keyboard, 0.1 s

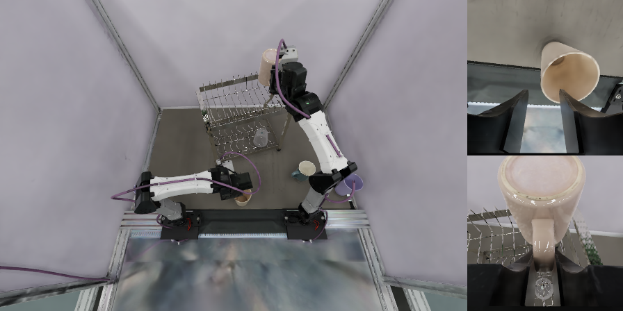R 145 501 624, -12 20 97, 99 4 12, 18. L -29 810 252, 6 93 35, 97 -13 18, 43. Camera 965, -3 87 49, 100 3 0

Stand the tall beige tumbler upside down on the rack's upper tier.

R> a1 f11 w2 k1 l1 x18 L> a2 f13 s1 j1 x1
